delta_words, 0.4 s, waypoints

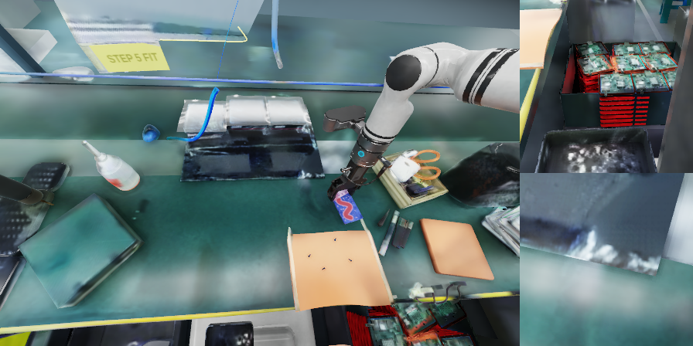R 261 476 211, 5 98 -18, 96 0 29, 53. L -47 549 -191, 77 64 3, 4 0 -100, 2. Camera 529, 6 87 49, 100 -7 0

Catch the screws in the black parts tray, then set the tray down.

R tipaway 0 close 41 L right 10 down 22 away 7 tipaway 0 close 2
